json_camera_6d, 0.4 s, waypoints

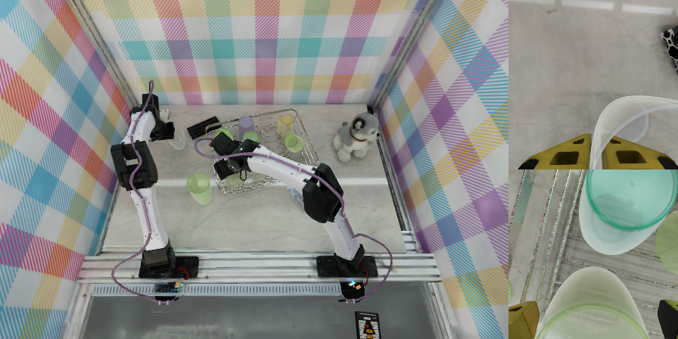R -83 -12 974, -20 9 98, 86 -46 22, 74. L -370 -142 1124, 3 20 98, 100 -10 -1, 5. Camera 960, -1 -50 -86
{"right": {"position": [-0.083, -0.012, 0.974], "rotation": [-0.469, -0.883, -0.019, 0.860, -0.462, 0.218], "gripper": 0.074}, "left": {"position": [-0.370, -0.142, 1.124], "rotation": [-0.095, -0.976, 0.197, 0.995, -0.098, -0.008], "gripper": 0.005}}

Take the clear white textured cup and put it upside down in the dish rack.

{"right": {"position": [-0.087, -0.033, 0.905], "rotation": [-0.271, -0.962, -0.035, 0.873, -0.261, 0.411], "gripper": 0.073}, "left": {"position": [-0.342, -0.173, 1.021], "rotation": [-0.257, -0.966, -0.005, 0.937, -0.248, -0.247], "gripper": 0.000}}
